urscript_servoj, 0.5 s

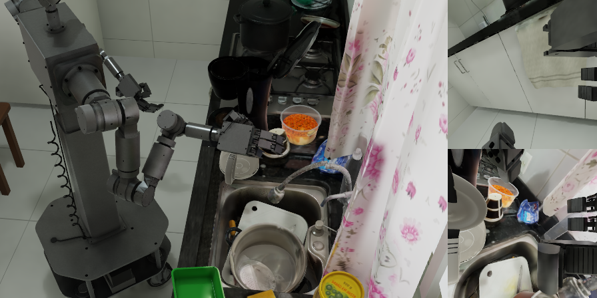R joints -100 81 -118 140 92 82 92, 469 -549 253, 78 25 -57, -17 97 18, 91, tips -59 -43 148, -86 -145 147, -63 -167 144, -5 -90 64. L joints -107 -70 -151 3 -32 -80 53, 448 389 -170, 81 35 -47, 35 -93 -9, 122, tips -62 50 146, -92 188 127, -71 214 122, -11 105 32. Torso joints 139. Base. Head -40 50. Camera -361 -1685 1516, 38 63 -68, 86 -52 0
servoj([-1.7460, 1.4140, -2.0604, 2.4477, 1.6087, 1.4380, 1.6022]) # right
rq_move(68) # right
set_thumb([-0.059, -0.043, 0.148]) # right
set_index([-0.086, -0.145, 0.147]) # right
set_middle([-0.063, -0.167, 0.144]) # right
set_ring([-0.005, -0.090, 0.064]) # right
servoj([-1.8762, -1.2206, -2.6408, 0.0465, -0.5501, -1.3922, 0.9260]) # left
rq_move(13) # left
set_thumb([-0.062, 0.050, 0.146]) # left
set_index([-0.092, 0.188, 0.127]) # left
set_middle([-0.071, 0.214, 0.122]) # left
set_ring([-0.011, 0.105, 0.032]) # left
set_torso([0.139])
set_base([0.000, 0.000, 0.0000])
set_head([-0.6957, 0.8718])

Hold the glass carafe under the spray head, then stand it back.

servoj([-1.9691, 1.3134, -2.0451, 2.4732, 1.5283, 1.2698, 1.9802]) # right
rq_move(95) # right
set_thumb([-0.059, -0.050, 0.146]) # right
set_index([-0.080, -0.136, 0.145]) # right
set_middle([-0.057, -0.156, 0.143]) # right
rq_move(10) # left
set_thumb([-0.061, 0.050, 0.146]) # left
set_base([0.000, 0.000, -0.0001])
